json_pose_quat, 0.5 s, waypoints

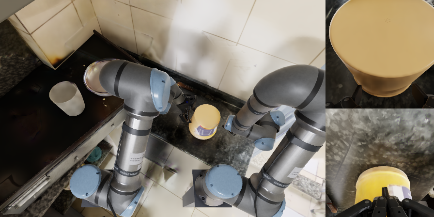R 345 -394 104, 22 53 -82, -92 39 0, 0. L 421 -212 89, -23 -52 -82, -92 39 1, 87. Camera -109 -37 1134, 49 1 -87, 0 -100 -1
{"right": {"position": [0.345, -0.394, 0.104], "rotation": [0.251, -0.527, 0.794, 0.167], "gripper": 0.000}, "left": {"position": [0.421, -0.212, 0.089], "rotation": [0.253, 0.526, -0.796, 0.161], "gripper": 0.087}}

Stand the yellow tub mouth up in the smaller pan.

{"right": {"position": [0.349, -0.386, 0.100]}, "left": {"position": [0.418, -0.221, 0.090], "rotation": [0.252, 0.526, -0.796, 0.162]}}
